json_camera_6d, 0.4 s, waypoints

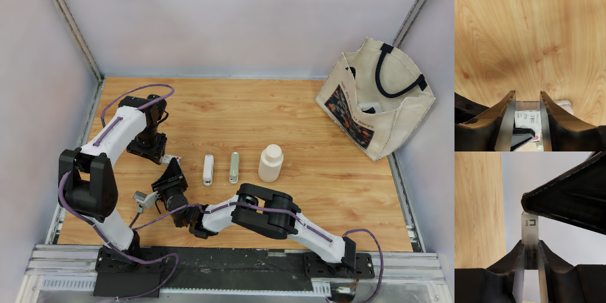R -172 39 968, -43 -77 47, -3 -51 -86, 15. L -220 20 974, -21 46 86, 21 -84 50, 26. Camera 970, -1 -50 -86
{"right": {"position": [-0.172, 0.039, 0.968], "rotation": [-0.902, 0.384, -0.199, -0.030, -0.513, -0.858], "gripper": 0.015}, "left": {"position": [-0.220, 0.020, 0.974], "rotation": [-0.955, -0.284, -0.081, 0.209, -0.843, 0.496], "gripper": 0.026}}

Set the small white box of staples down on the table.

{"right": {"position": [-0.172, 0.040, 0.968], "rotation": [-0.897, 0.392, -0.203, -0.030, -0.513, -0.858], "gripper": 0.012}, "left": {"position": [-0.224, 0.019, 0.974], "rotation": [-0.955, -0.288, -0.067, 0.218, -0.838, 0.501], "gripper": 0.050}}
